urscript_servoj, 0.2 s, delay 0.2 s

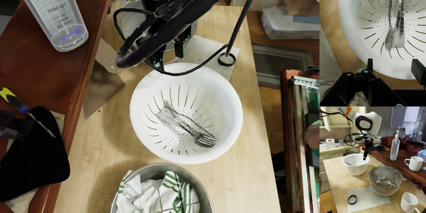R joints -3 6 -2 -117 8 111 22, 514 -6 201, -20 14 -97, 51 86 2, 63. Camera 465 303 579, 11 -44 -89, -97 -24 0
servoj([-0.0438, 0.0984, -0.0271, -2.0407, 0.1348, 1.9393, 0.3905])
rq_move(74)

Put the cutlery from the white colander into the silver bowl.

servoj([0.0293, -0.0994, 0.0459, -2.2911, 0.1245, 2.0300, 0.5307])
rq_move(75)
